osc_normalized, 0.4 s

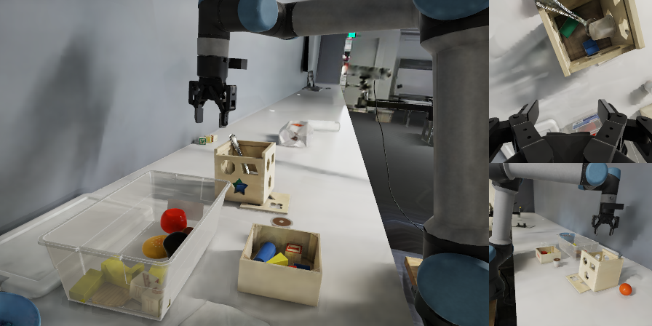R 583 -139 221, -1 1 -100, -93 38 1, 72. Camera 302 620 361, 23 -93 -29, -96 -26 7

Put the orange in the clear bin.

[-0.066, -0.649, -0.207, 0.005, 0.006, 0.266, -0.70]
